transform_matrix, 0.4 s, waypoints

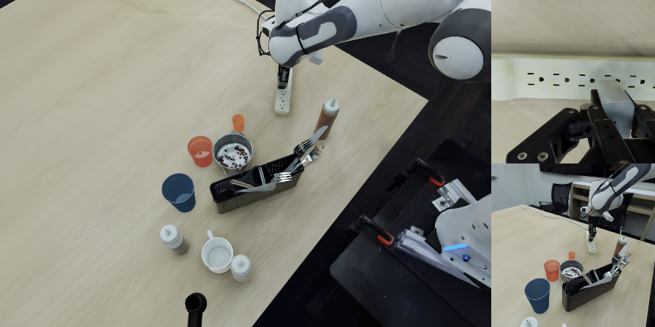R 671 -21 63, -2 1 -100, -66 75 2, 23. Camera 237 549 894, 33 -30 -90, -69 -73 -1
matrix: -0.753 -0.657 -0.016 0.671 -0.657 0.753 0.010 -0.021 0.006 0.018 -1.000 0.063; gripper: 0.023

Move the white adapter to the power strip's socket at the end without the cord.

matrix: -0.772 -0.636 -0.003 0.633 -0.636 0.772 0.003 0.007 0.001 0.004 -1.000 0.069; gripper: 0.000
